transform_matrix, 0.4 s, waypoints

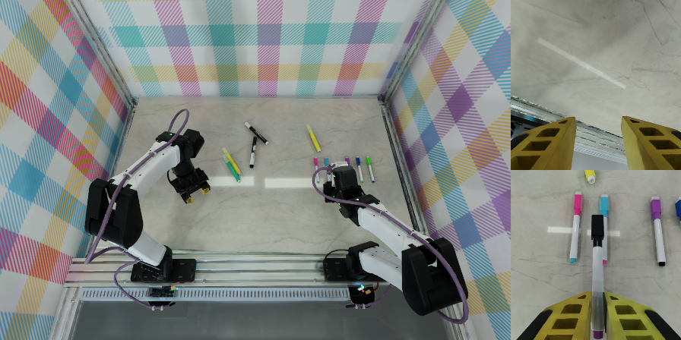R 271 -259 69, 66 0 -75, 4 -100 4, 8. L 218 202 114, -17 -11 -98, 55 -84 0, 37. Camera -169 1 952, 50 1 -87, 0 -100 -1
right matrix: 0.750 0.037 0.660 0.271 0.053 -0.999 -0.004 -0.259 0.659 0.038 -0.751 0.069; gripper: 0.008
left matrix: 0.819 0.550 -0.167 0.218 0.539 -0.835 -0.106 0.202 -0.197 -0.004 -0.980 0.114; gripper: 0.037

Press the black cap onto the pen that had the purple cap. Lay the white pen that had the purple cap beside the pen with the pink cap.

right matrix: 0.705 0.023 0.709 0.317 0.020 -1.000 0.013 -0.284 0.709 0.004 -0.705 0.077; gripper: 0.000
left matrix: 0.818 0.551 -0.167 0.217 0.541 -0.835 -0.104 0.203 -0.197 -0.005 -0.980 0.113; gripper: 0.038
